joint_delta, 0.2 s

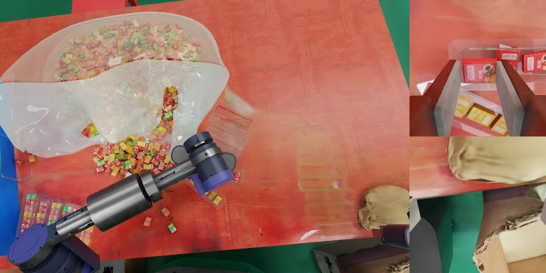R joints 117 -69 -68 -106 14 138 -4, 415 -468 107, 2 0 -100, 2 -100 0, 90. L joints 21 101 -23 -37 -57 87 -53, 560 16 33, 0 0 -100, -12 -99 0, 25. Camera 416 -41 853, 29 8 -95, 6 -100 -7

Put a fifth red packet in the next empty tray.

R497498499499500498501500 L504497501496502496499494
